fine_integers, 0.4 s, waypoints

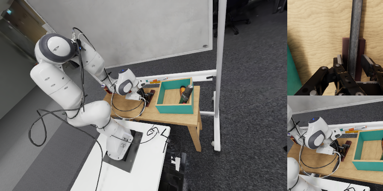R 318 -93 -5, -4 -7 -100, 13 99 -8, 39. Camera -149 -564 700, 51 51 -69, 30 -86 -41
31791,-9324,-535,-2028,-31026,1187,3942

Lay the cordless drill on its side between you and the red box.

31647,-10149,8500,-2117,-30992,1085,4968
